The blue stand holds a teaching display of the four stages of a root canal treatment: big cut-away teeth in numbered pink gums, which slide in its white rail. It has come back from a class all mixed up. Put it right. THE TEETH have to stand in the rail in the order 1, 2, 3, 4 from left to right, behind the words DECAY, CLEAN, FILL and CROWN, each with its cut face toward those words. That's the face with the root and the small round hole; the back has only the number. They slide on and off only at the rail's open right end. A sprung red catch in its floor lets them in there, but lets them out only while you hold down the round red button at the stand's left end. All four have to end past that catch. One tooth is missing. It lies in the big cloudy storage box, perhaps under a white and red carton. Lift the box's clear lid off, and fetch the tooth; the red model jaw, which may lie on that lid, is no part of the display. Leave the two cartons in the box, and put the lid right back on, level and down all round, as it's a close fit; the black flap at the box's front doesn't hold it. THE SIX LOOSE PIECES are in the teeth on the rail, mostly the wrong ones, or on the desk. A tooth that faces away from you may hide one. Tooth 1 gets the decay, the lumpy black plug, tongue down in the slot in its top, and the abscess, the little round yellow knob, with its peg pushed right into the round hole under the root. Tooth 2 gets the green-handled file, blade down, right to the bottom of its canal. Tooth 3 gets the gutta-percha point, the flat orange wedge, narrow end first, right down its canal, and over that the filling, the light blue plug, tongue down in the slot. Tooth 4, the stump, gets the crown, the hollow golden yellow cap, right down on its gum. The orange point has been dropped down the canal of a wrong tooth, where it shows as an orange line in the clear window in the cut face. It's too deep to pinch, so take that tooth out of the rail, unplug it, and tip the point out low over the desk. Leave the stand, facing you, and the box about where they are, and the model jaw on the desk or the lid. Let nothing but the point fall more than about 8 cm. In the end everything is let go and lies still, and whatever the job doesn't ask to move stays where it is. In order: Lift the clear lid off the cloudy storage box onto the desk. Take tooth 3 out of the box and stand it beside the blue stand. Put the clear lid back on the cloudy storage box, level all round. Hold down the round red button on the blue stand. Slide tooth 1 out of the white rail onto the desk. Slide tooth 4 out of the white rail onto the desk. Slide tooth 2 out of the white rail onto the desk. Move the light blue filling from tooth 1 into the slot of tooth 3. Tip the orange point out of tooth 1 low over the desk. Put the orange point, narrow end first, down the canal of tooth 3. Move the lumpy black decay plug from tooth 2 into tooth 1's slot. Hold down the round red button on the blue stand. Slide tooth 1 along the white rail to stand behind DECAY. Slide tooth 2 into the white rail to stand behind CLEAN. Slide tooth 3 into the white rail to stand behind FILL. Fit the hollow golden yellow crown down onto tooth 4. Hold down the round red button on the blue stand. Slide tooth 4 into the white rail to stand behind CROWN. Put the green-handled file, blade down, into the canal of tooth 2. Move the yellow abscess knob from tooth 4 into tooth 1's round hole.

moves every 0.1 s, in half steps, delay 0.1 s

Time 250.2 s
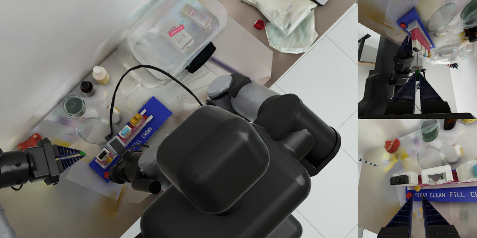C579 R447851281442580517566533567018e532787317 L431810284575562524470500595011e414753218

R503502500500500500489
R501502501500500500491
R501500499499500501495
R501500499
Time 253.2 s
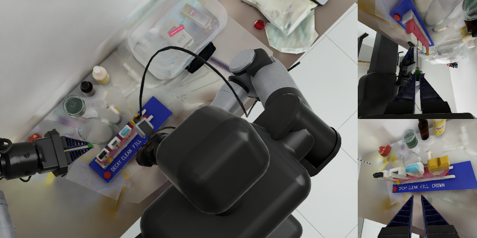C579 R471842296442580518566533567024e552780335 L439808292575562525469499595011e413750219

R543486527497500500507 L532504513
R535488521 L529506507
R529490519 L524506503
R520492511 L517504502
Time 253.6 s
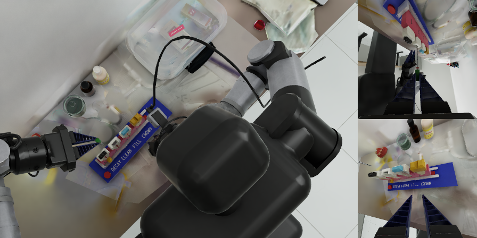C579 R478840300442580517566534567029e559778338 L443808294575562525469499595011e413751219

R510496504 L520504502
L521506503
R501500501 L520506502
L518506501
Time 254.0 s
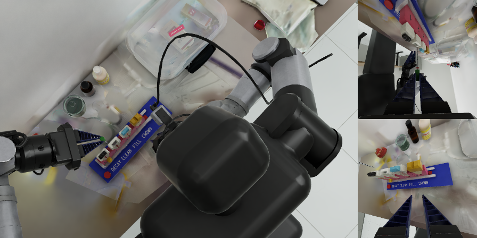C579 R479840301442580517566534567029e562777339 L446809295575562525469499595011e413751219

R503500500 L517506499
L516506501
R503498500 L516506501
L514504499
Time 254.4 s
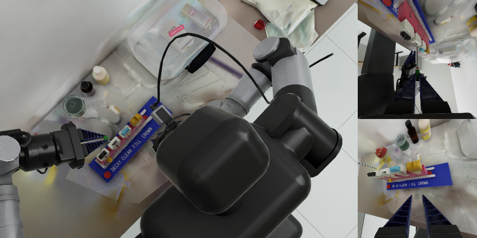C579 R479840301442580517566534567029e562777339 L448809296575562525469499595011e414751218

L510504498
L508504497
L508504497
L506504497
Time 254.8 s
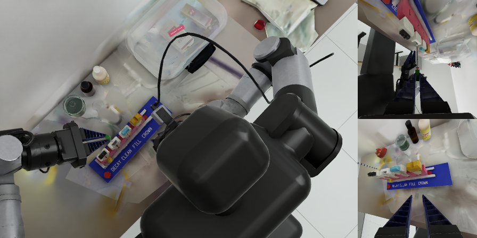C579 R479840301442580517566534567029e562777339 L449809296575562525470499595011e414752218

L506504497
L506504497
L503498500
hold
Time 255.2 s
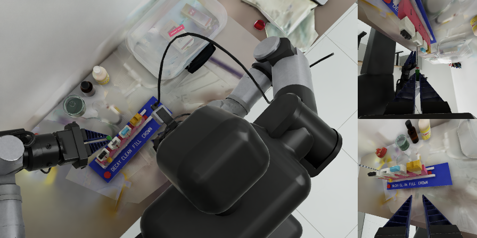C579 R479840301442580517566534567029e562777339 L449810295575562524470500595011e414752219

hold
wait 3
L500508500
L499518501
L500522500
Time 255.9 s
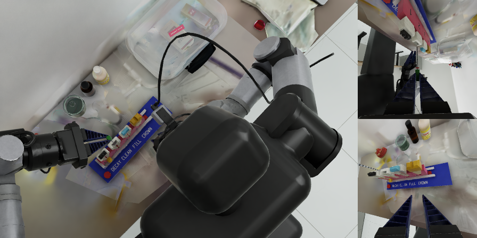C579 R479840301442580517566534567029e562777339 L449811296575562524470499595011e414752219

L500522497
L500534497
L501546499
L501552499
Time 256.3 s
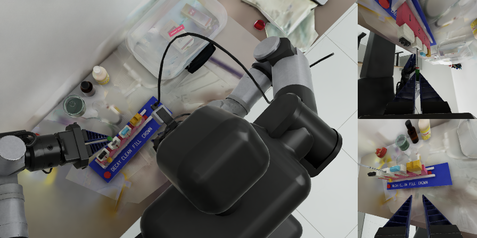C579 R479840301442580517566534567029e562777339 L449817295575562524470499595011e415755221

L500552500
L500548500
L500542497
L500524497499500499523
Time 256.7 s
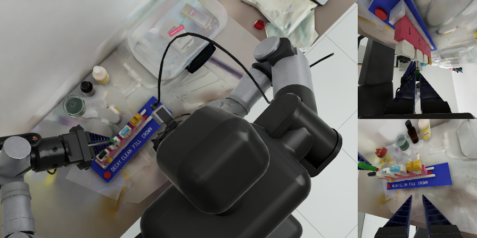C579 R479840301442580517566534567029e562777339 L449826296575562524470499595011e417759223

L500510497499500499523
L501502499500500500514
hold
hold
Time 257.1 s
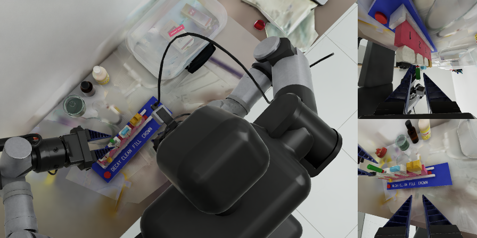C579 R479840301442580517566534567029e562777339 L449827295575561524470499595033e418760224

hold
hold
L500474500
L500446500
L481434496
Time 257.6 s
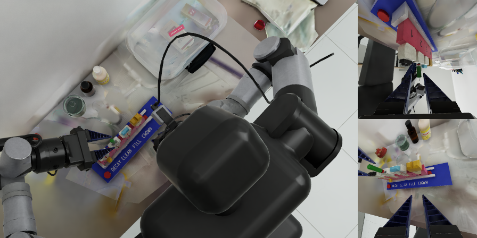C579 R479840301442580517566534567029e562777339 L449823295575562524469500595033e416758222

L467434491
L453438489
L449440488
L466462493
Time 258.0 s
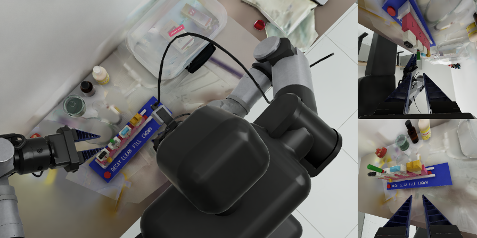C579 R479840301442580517566534567029e562777339 L441810292575561524470500595033e414752220

L487484499
L500496500e503508500
hold
hold
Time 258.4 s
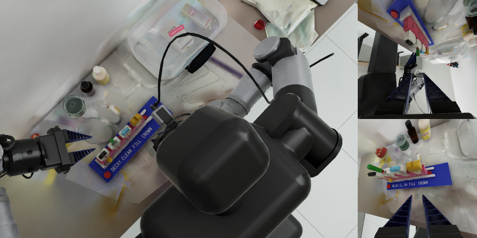C579 R479840301442580517566534567029e562777339 L439808292575562524470499595033e413751220

hold
hold
hold
hold
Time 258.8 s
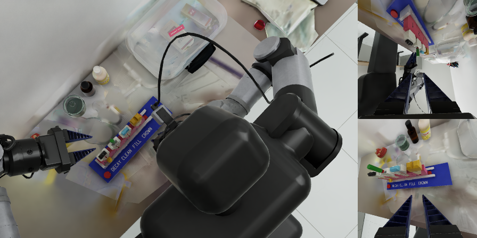C579 R479840301442580517566534567029e562777339 L439808292575561524470500595033e414751220

hold
hold
hold
hold
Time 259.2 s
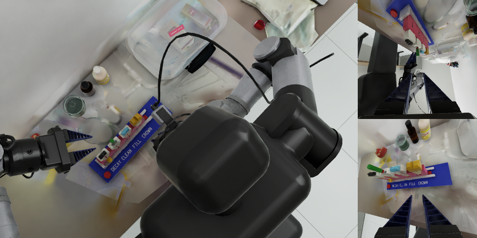C579 R479840301442580517566534567029e562777339 L439808292575561524470499595033e414751220

hold
hold
hold
hold
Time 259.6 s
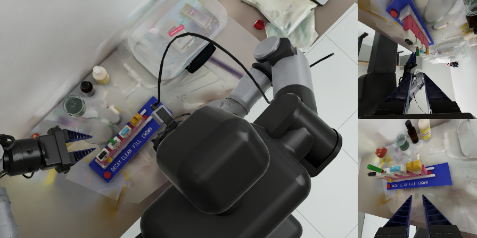C579 R479840301442580517566534567029e562777339 L439808292575561524470499595033e414751220

done
